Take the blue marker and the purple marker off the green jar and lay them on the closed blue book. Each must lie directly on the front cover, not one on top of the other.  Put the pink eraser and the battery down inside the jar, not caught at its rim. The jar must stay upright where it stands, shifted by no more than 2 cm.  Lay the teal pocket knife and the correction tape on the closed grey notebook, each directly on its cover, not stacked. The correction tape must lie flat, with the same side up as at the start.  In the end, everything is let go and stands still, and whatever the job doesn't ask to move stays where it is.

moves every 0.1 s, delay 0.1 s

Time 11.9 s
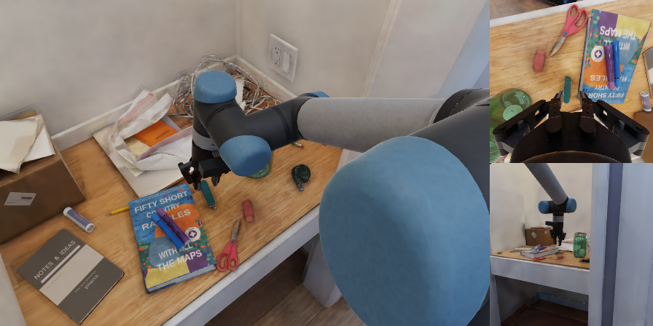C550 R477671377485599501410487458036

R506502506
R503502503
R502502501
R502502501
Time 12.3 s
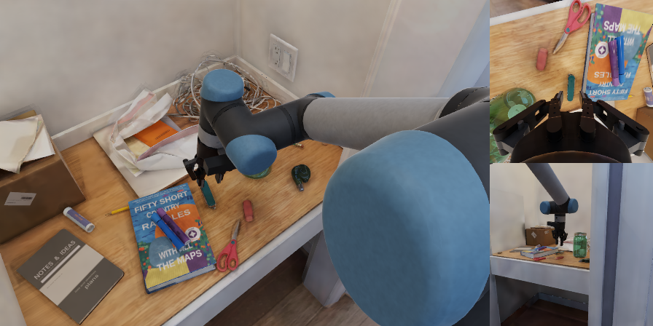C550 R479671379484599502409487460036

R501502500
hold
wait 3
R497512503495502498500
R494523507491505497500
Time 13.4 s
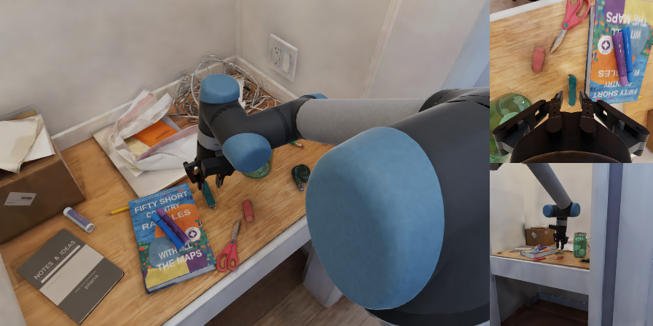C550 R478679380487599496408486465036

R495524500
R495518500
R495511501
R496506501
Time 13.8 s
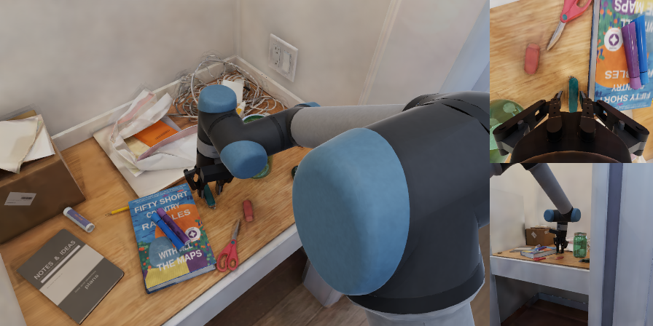C550 R477686380488599494407486465036

R496502501
R497500501
R497499501
R497498501
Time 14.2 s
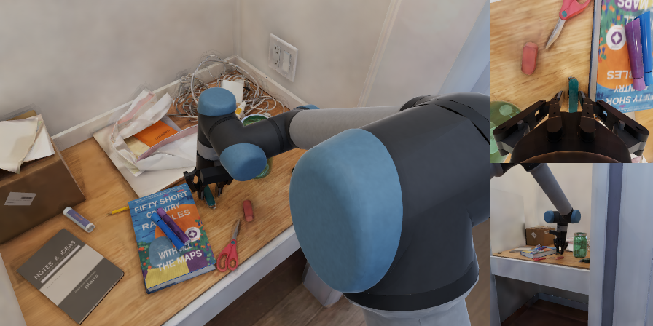C550 R477687380488599494407486465036

R497498501501500501464
R498498501501500500464
R499499501501500500464
hold
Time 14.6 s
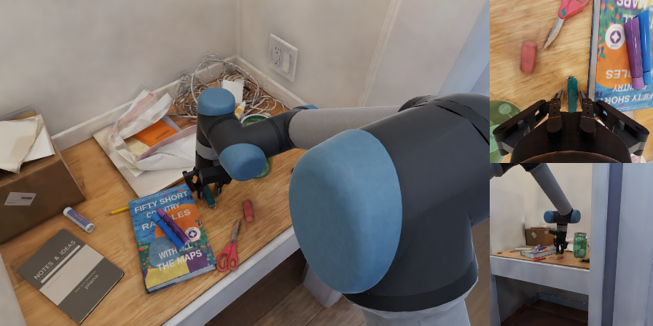C550 R477687380487599495407486465030

R500500500500500500476
R500500500500500500480
R501500500500500500480
R501500500500500500480
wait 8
R500486499
R500473499
R488461493
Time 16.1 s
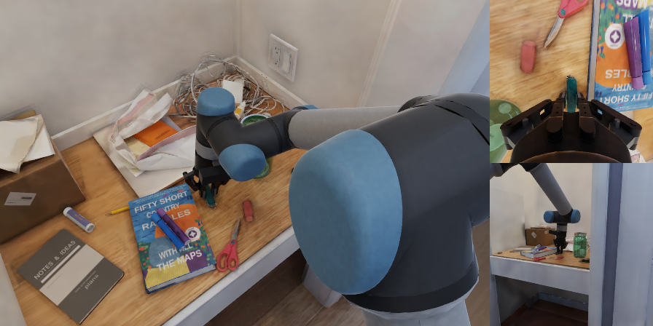C550 R476686380487599495407486465020

R477452488499501500490
R455453477499502500490
R436457468498503500490
R420466460498504500490
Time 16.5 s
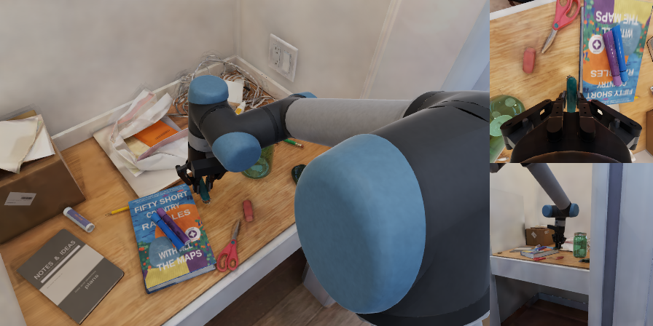C550 R472677378488599494407486466020

R410474455499504500490
R404483451499504500490
R402492449500504500490
R401499448500504500490
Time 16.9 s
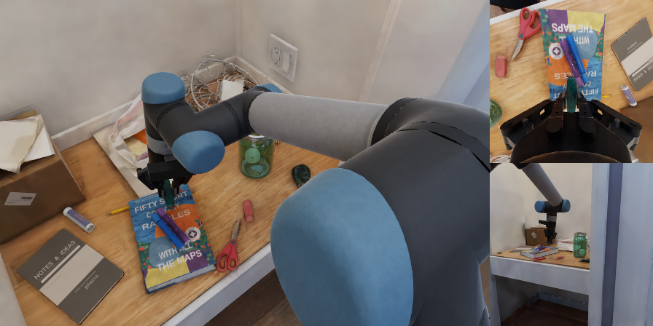C550 R452670368487599494406486469020

R401503447501504500490
R401507447501504500490
R401509446501505500490
R403512448501505500490
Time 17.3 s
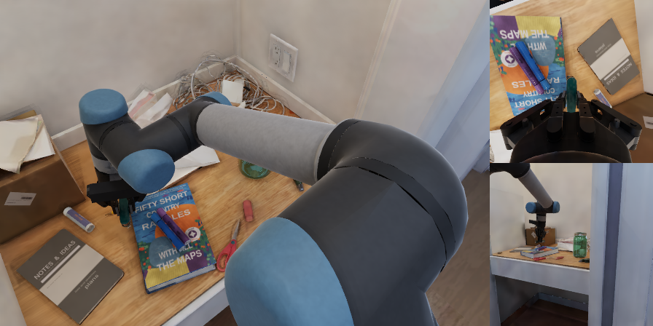C550 R429670356487599495405486472020

R406513449501504500490
R416517454501504500490
R425520459501503500490
R442526468
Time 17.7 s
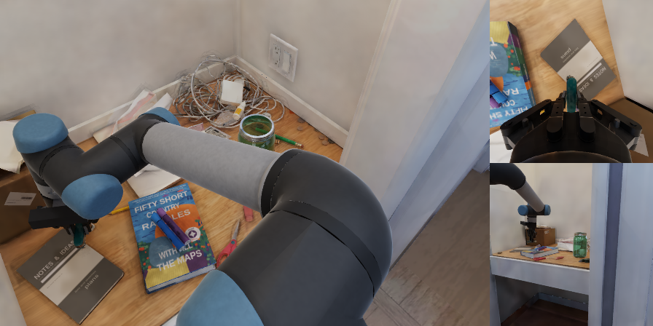C550 R406673345487599496404486476020

R457530475
R472530484
R484528489
R491523494
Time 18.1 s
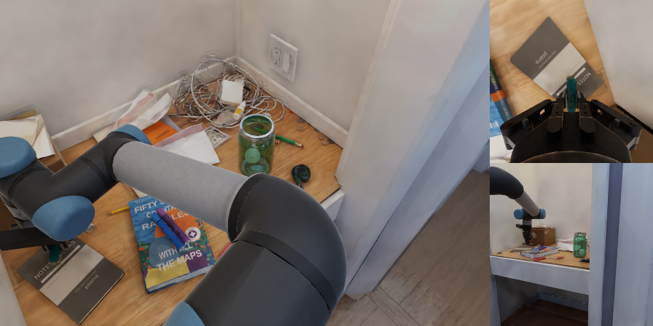C550 R395679339487599497404486477020

R494519496
R496513497
R497509498
R497505498
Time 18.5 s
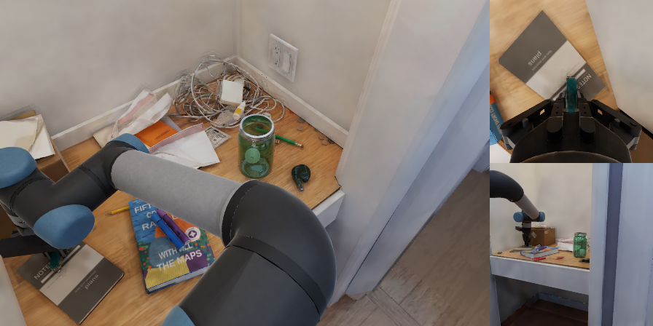C550 R394684338487599497404486477020

R497504498
R498503498500500500515
R498502498500500500515
R498501499500500500515
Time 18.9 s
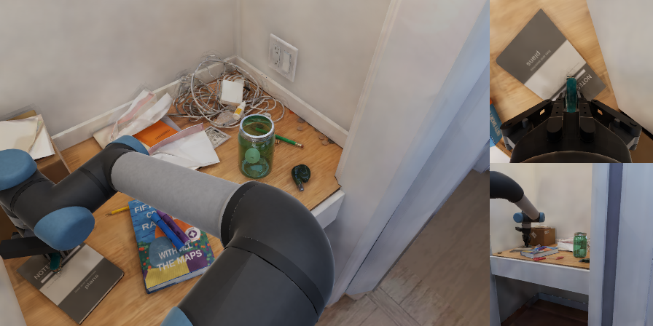C550 R394685338487599497404486477020

R499501499500500500515
R500501499500500500512
hold
hold
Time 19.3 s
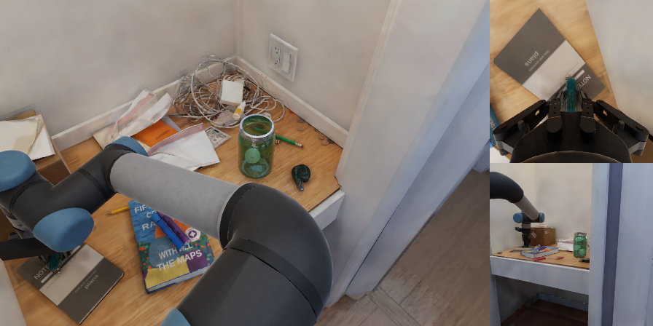C550 R393685337487599497404486477035

hold
hold
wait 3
R500498501
R499497501
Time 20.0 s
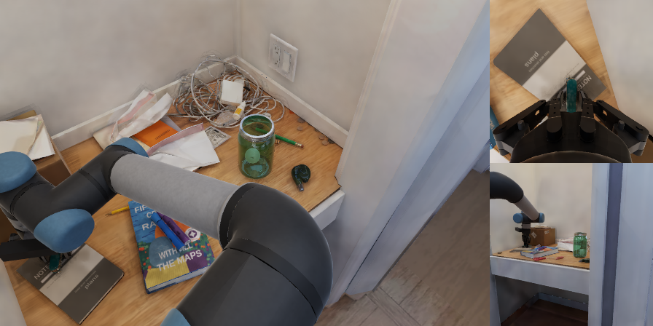C550 R393686337487599497404486477035

R499497501
R499497501
R499497501
R499498501
R500498501
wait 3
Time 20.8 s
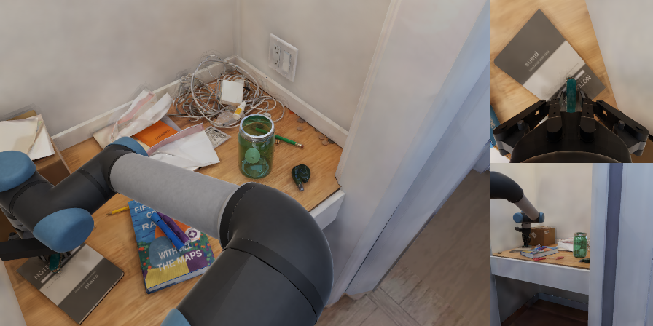C550 R393685337487599497404486477035

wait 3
R500488500
R500474500
R511465502501501500500
R522459504503502500500
R545464509507504499500
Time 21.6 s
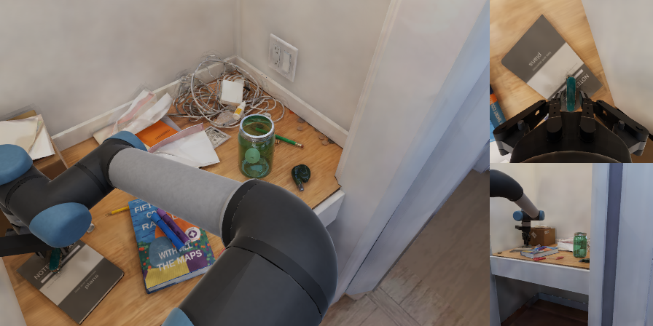C550 R394680338487599497404486478035

R566472513511505499500
R584481517514506498505
R596488519516507498505
R604493520517507498505
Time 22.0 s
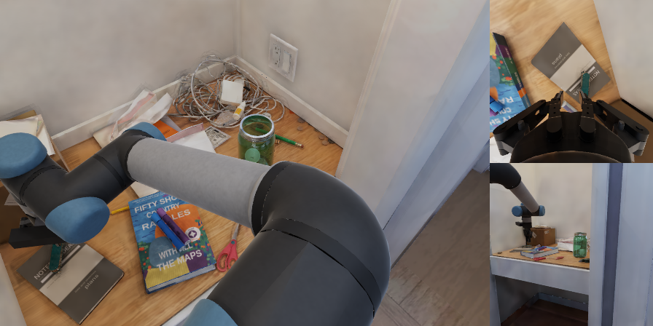C550 R407672341487599505403489480035

R608496520517508498505
R609498520517508498500
R610499519517508499500
R610500519517508499500
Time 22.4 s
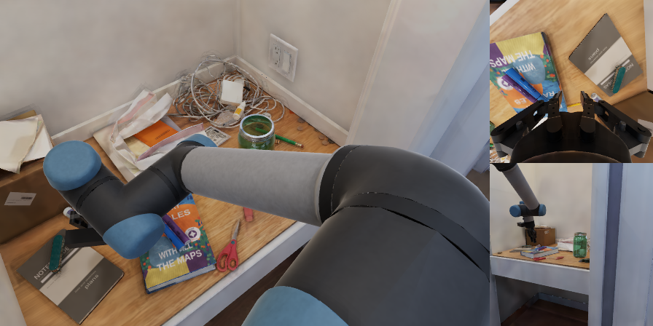C550 R433670346490597520401493485040

R610501519518508499500
R610503519518508498500
R610505519518508498500
R608508518517508498500
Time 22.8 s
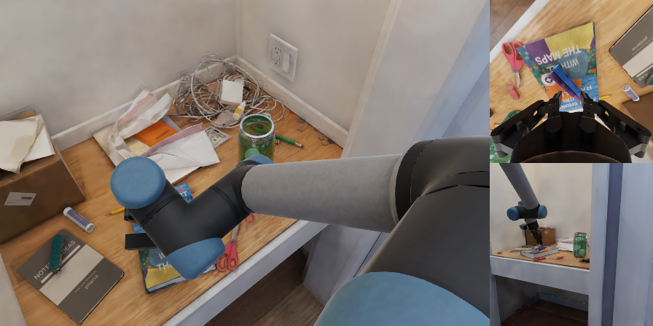C550 R459670351492593535401495491040

R605510518517507498500
R596511516515507498500
R587511514514506498500
R574510511512505498500
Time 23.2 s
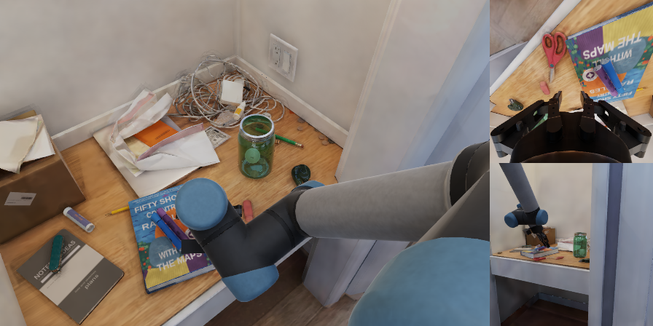C550 R484672356496587548400498496040

R562508509510504498500
R544506505507503498500
R528505503504502499500
R516504501
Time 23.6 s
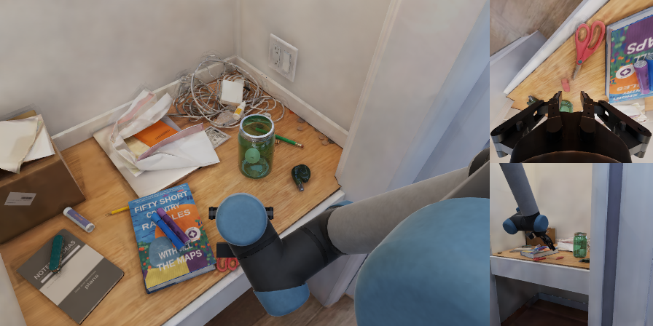C550 R499674359500583556400499500040

R508504499
R504504499
R502504498
R501504498
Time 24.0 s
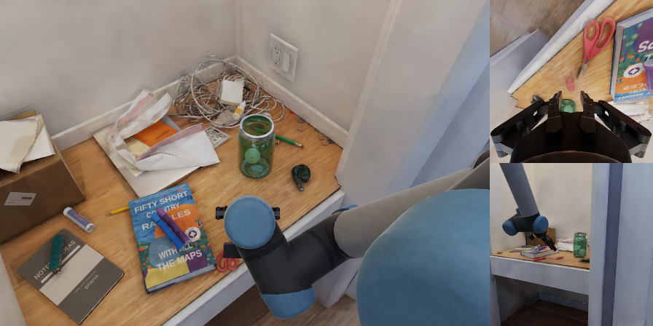C550 R502674359500582557400500501040

R501503499
R500502499
hold
hold
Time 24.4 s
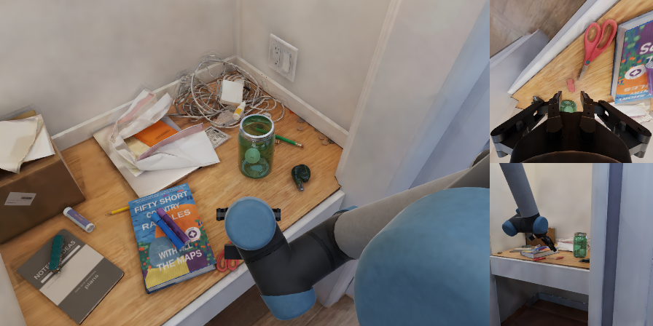C550 R502675359500582557400500501040

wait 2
R502509505500494500500
R504518510500487500500
R503527517500487500500
R502533521500489500500
